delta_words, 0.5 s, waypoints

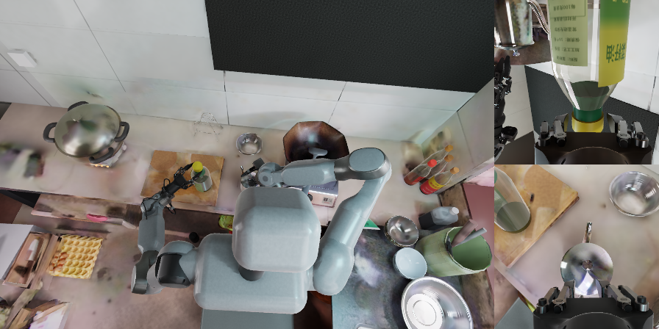R 33 1199 537, -21 93 31, 82 0 57, 34. L -238 1150 589, 77 -26 59, -61 0 79, 61. Camera 1368, 0 88 47, 100 0 0

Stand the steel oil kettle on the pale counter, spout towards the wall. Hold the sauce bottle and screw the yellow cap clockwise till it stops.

R right 20 down 21 near 34 tipnear 2 ccw 1 tipright 1 close 1 L right 3 down 10 tipnear 7 cw 4 tipleft 11 open 2
